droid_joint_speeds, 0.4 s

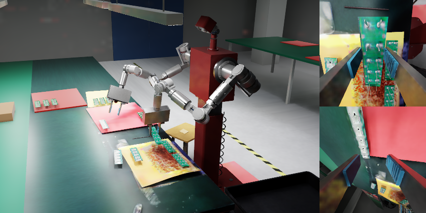R joints 155 -84 51 62 42 -86 -54, 569 -241 114, 38 28 -88, -92 10 -37, 50. L joints -133 -92 144 -88 -44 99 26, 410 104 96, -1 -28 -96, -100 0 1, 41. Camera 952 1678 860, -32 -88 -34, -94 34 0

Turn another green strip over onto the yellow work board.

[0.20, -0.26, -0.24, -0.79, -0.42, 0.21, -0.26, 0.35, 0.01, -0.32, 0.27, 0.56, 0.38, 0.13, 0.01, 0.60]
